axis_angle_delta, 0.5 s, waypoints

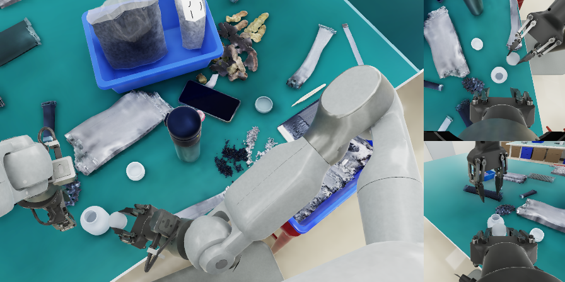R 376 135 121, 50 57 -65, 75 -66 0, 39. L 421 222 164, 0 1 -100, -100 0 0, 59. Camera 118 4 1064, 36 -14 -92, -37 -93 0

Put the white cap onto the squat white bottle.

right position: 0.4 1.6 0.0; rotation: 0.04 -0.32 0.95 1.5; gripper: 0.0
left gripper: 5.8
